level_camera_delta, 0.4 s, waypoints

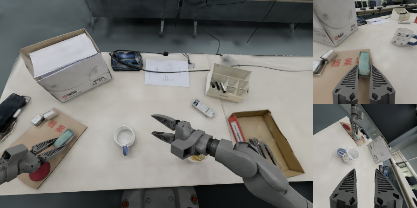R 21 579 167, -73 52 44, -5 -68 73, 74. L -446 723 106, 39 70 59, 84 0 -55, 46. Camera 760, 4 91 42, 100 -5 0

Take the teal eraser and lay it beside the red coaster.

R500500500500500500501 L498507501500500500488
